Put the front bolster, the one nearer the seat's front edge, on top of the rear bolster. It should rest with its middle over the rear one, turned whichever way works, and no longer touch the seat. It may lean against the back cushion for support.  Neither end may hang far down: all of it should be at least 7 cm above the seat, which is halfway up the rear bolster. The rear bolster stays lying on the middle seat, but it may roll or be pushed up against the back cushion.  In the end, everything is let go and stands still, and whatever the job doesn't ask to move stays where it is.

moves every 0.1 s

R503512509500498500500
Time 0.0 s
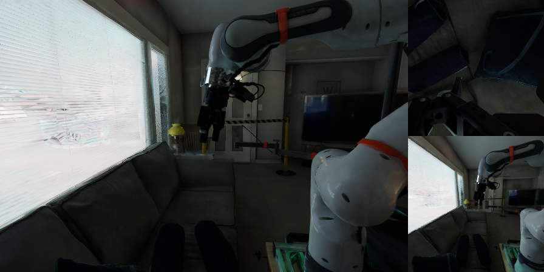C509 R502532401482598493458486410088e617474344

R505523518501497499500
R507534527501495499500
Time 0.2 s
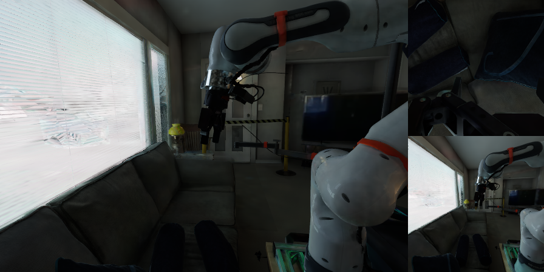C509 R502535403483598493458486410088e617474345

R506530524501495500500
R506532526502495500500
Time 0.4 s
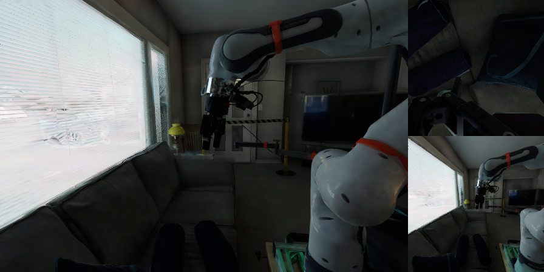C509 R503540406484598492460486409088e616473346

R507533528503494500500
R509537531503493499500
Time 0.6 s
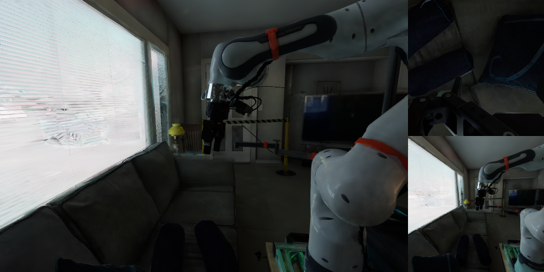C509 R504544409484599492462487408088e615472347

R507529524502495500500
R507530526502495500500
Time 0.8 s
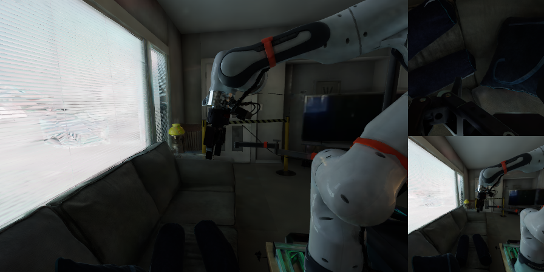C509 R505549413485599492464487408088e613471349

R508532528503494500500
R509537532503493499500
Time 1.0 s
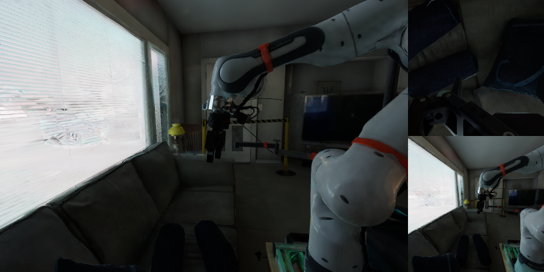C509 R506553416486599492466488407088e611470350

R508530525503495499500
R508531526502495499500
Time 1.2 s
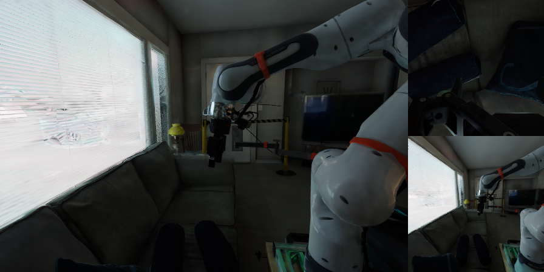C509 R507558420487599492468488406088e609469352

R508532528503494499500
R509536531503493499500
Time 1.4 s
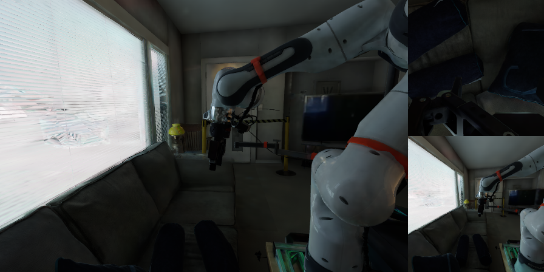C509 R508562423487599493470489405088e606468353

R508529525502494500500
R508531525502494499500
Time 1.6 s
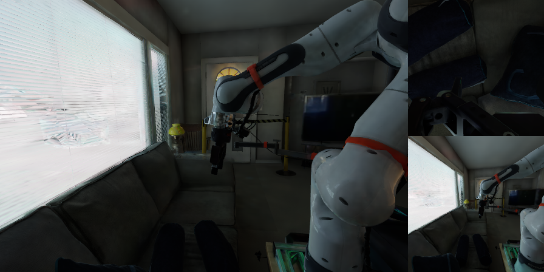C509 R509567427488599493472490404088e604467355

R507532527503494499500
R508537531503493499500
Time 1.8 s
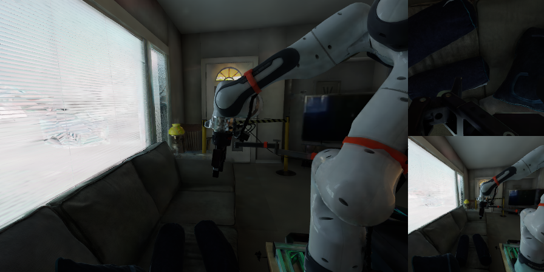C509 R510571431488599493474490404088e600466357

R506529524503494499500
R506531524502494499500
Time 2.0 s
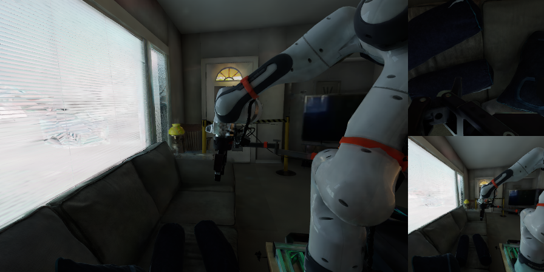C509 R512576434490599494476491403088e597465359

R505532526502493499500
R505535530502493500500
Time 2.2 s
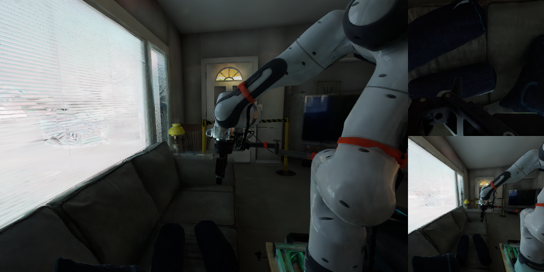C509 R513580438490599494479492403088e593464361

R503527524502495500500
R502528525502495499500
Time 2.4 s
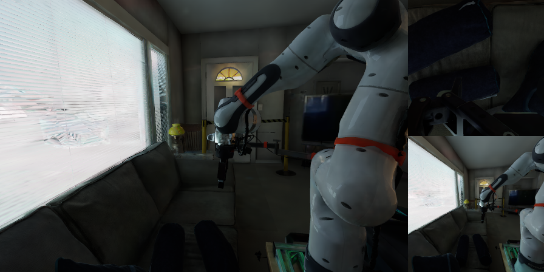C509 R515585441491599495481493402088e589463364

R500529528502494499500
R501533532501493500500
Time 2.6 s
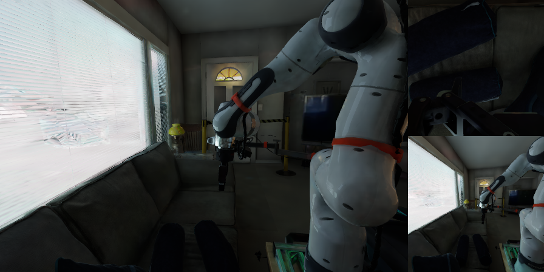C509 R515589443491599495484493402088e584463366

R501526527501495499500
R503528530502495498500
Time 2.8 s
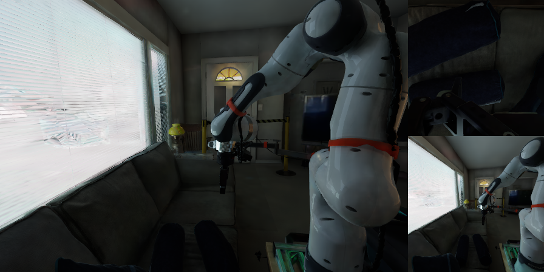C509 R517594447492599494486493401088e578463369

R502530532503494498500
R503534535503493499500
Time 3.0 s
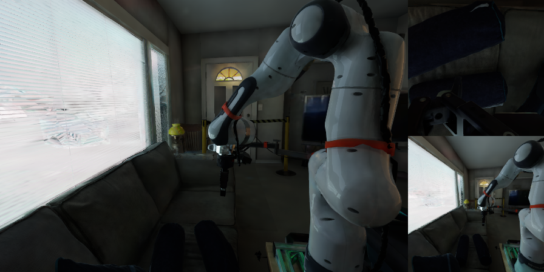C509 R517598450492599494488493401088e571463371

R503527530503495498500
R505530532503495497500
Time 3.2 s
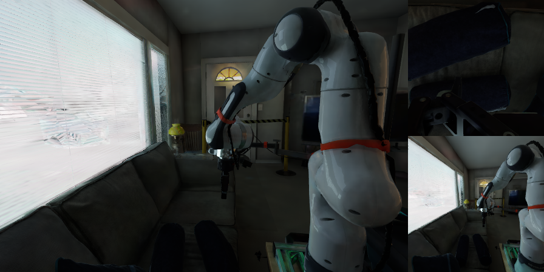C509 R518603453493600494490494401088e564465373

R504531534503494497500
R505535537503493498500
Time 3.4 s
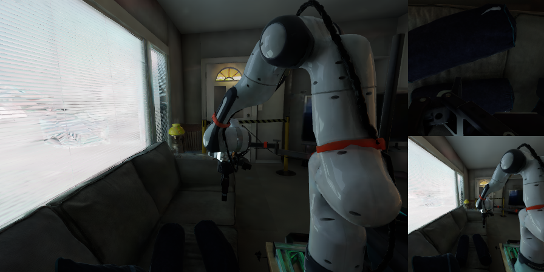C509 R519607457493600495492494400088e556467375

R505528531503494498500
R506531531503494498500
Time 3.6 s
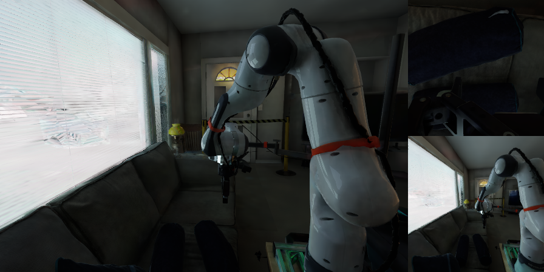C509 R520611461495600496495495400088e549469378

R506533532503494498500
R506536536503494499500
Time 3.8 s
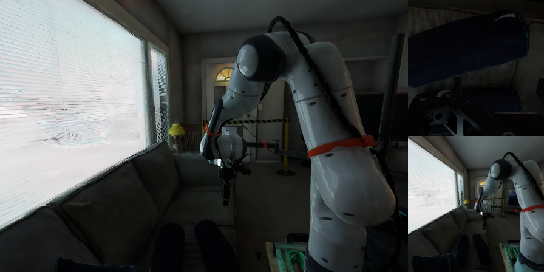C509 R521616464496600496497496400088e544472381

R504528530502495499500
R505530531502495499500
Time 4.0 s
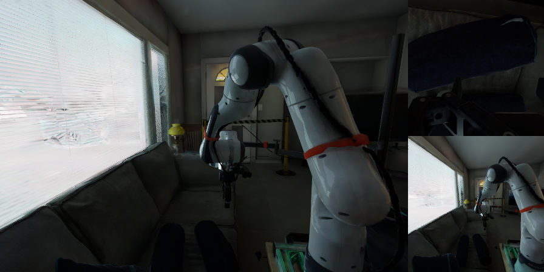C509 R522620468498600496499496400088e540476385

R503531532502494499500
R503533534503494500500
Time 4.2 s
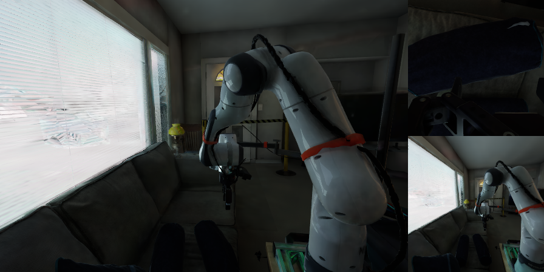C509 R523624471499600497502497400088e537479388

R503528529503495500500
R503526527502496500500
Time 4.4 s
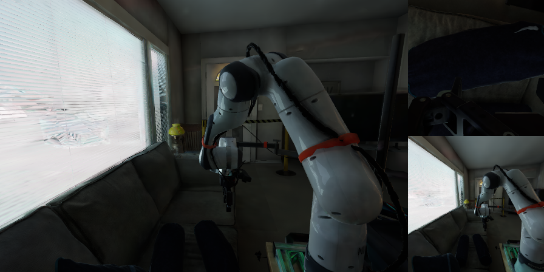C509 R524629475500600497504497400088e535483392

R501522524502496500500
R499519522502496501500
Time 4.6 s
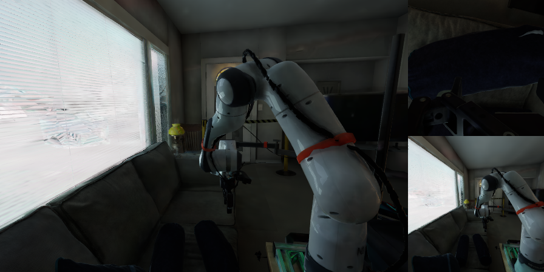C509 R525632477501600498505498400088e533486395

R499516520502497501500
R499514518502497502500
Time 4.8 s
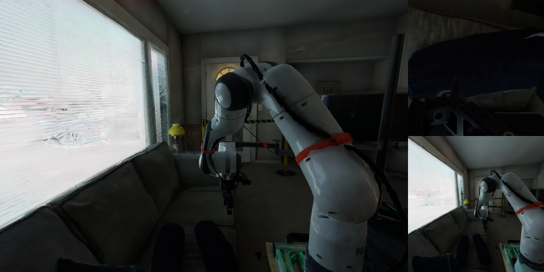C509 R526635479501600498507498400088e532488397

R499511516502498502500
R499510514502498502500
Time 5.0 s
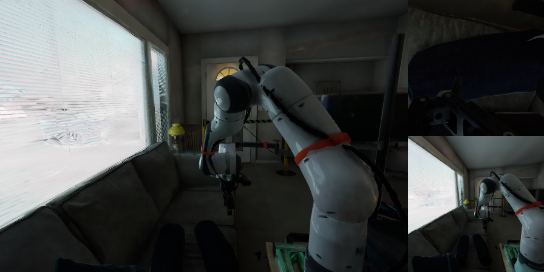C509 R526636481501600498507498400088e532490398

R498508513502498502500
R498508512502498502500
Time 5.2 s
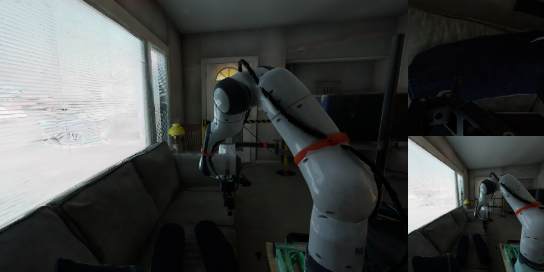C509 R526638482501600498508498400088e531491399

R498508512502498502500
R498506510
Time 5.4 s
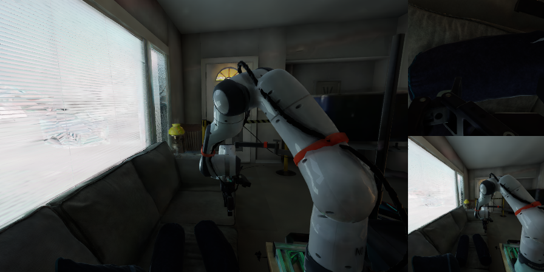C509 R526639482502600498509498400088e531492400

R498504509
R497502507
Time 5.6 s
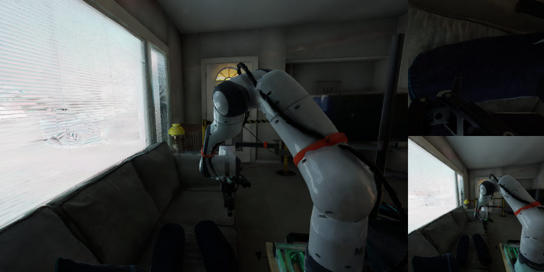C509 R526639483502600498509498400088e531492401

R497501506
R497500506
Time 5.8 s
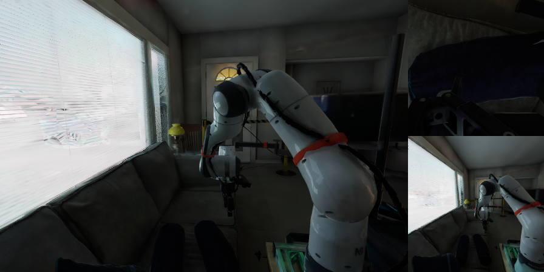C509 R526639483502600499509499400088e531492401

R497500505
R498500505
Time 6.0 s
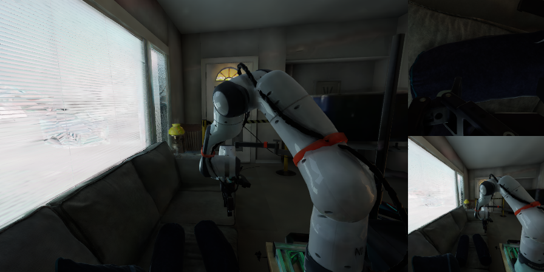C509 R526639484501600499509499400088e531492401

R499500503
hold
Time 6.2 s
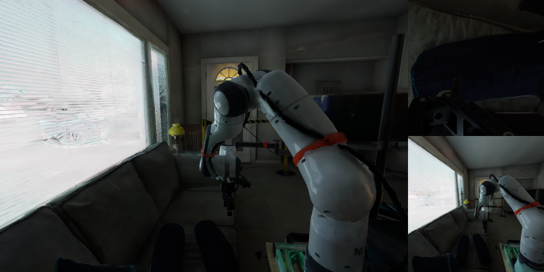C509 R526639484500600500510500400088e532492402

hold
hold
